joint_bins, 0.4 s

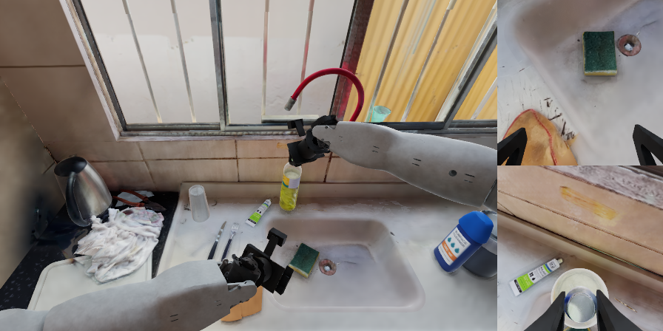R joints -81 -35 92 77 -108 -43 -28, 788 -90 340, 51 22 -83, 38 -93 -1, 25. L joints 42 43 -78 -113 79 33 -40, 506 -5 187, 54 -38 -75, -58 -82 0, 89. Torso joints -170. Base. Camera 154 62 843, 77 0 -64, 0 -100 0

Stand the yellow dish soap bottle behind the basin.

133 135 131 122 132 134 129 0 128 128 128 128 128 128 128 255 128 128 128 128
